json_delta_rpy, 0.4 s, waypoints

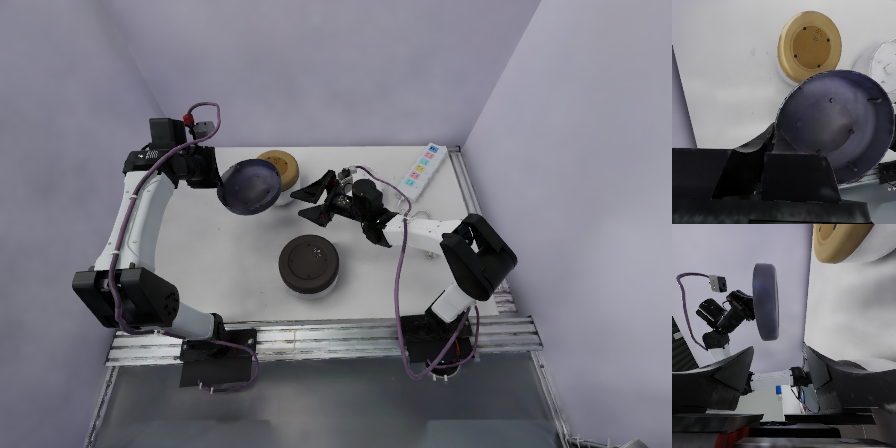R 311 56 224, 50 86 -11, -1 -12 -99, 85. L 383 275 244, 64 -19 -75, -16 -98 11, 3. Camera -135 6 857, 51 -5 -86, -8 -100 2

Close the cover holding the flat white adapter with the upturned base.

{"right": {"position": {"x": -0.8, "y": 14.1, "z": 10.0}, "rotation": {"roll": 3.2, "pitch": 0.4, "yaw": 1.2}, "grip": 0.98}, "left": {"position": {"x": -2.2, "y": -1.8, "z": 4.0}, "rotation": {"roll": -0.2, "pitch": 0.4, "yaw": 0.9}, "grip": 0.00}}
